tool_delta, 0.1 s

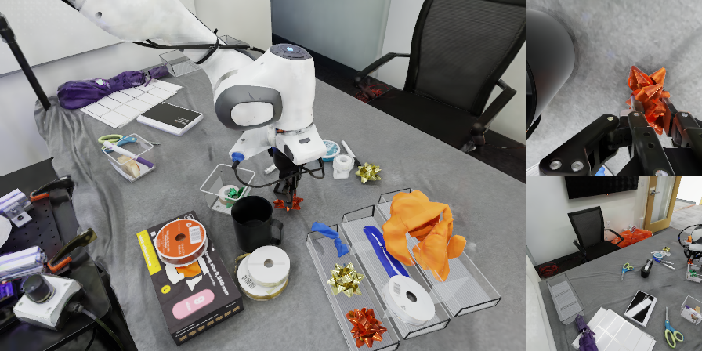R 31 565 538, -1 100 -2, 38 2 93, 21. Camera 609, -4 67 74, 100 5 0

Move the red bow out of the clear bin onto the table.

R493509513498500501479
